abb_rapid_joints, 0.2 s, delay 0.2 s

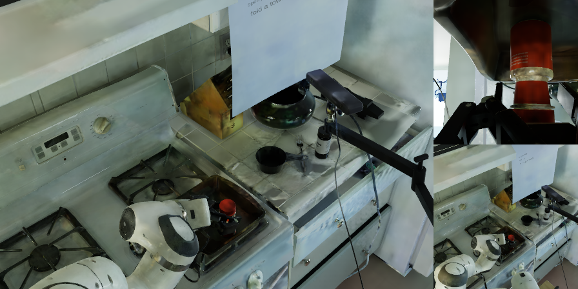R joints 66 66 -74 -147 16 167 82, 427 -308 98, -2 -85 -53, 100 -2 -1, 66. Camera -201 274 1095, 57 -49 -66, -66 -75 -1
MoveAbsJ [66.2,66.1,-73.6,-147.0,15.5,166.6,81.6], vmax, fine, tool0;
g_MoveTo 66.1;

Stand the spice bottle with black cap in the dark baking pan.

MoveAbsJ [70.6,64.2,-79.7,-148.2,14.3,163.5,78.8], vmax, fine, tool0;
g_MoveTo 65.6;
